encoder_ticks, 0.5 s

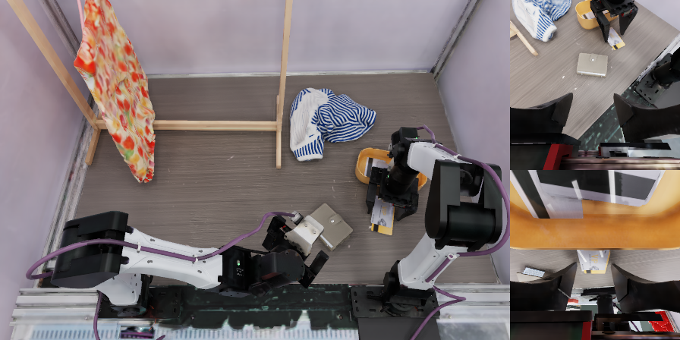R joints -6 97 52 -45 0 9, 234 -323 17, 0 0 -100, -27 -96 0, 71. L joints -89 90 47 6 -38 -25, 104 -86 116, 63 -61 -48, -69 -72 1, 87. Camera -172 0 960, 50 2 -87, 0 -100 -3
1975,3152,2642,1538,2051,2154,71,1040,3068,2578,2120,1611,1765,87

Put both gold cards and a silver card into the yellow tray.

1974,3161,2634,1562,2046,2153,69,1040,3068,2578,2120,1611,1766,87
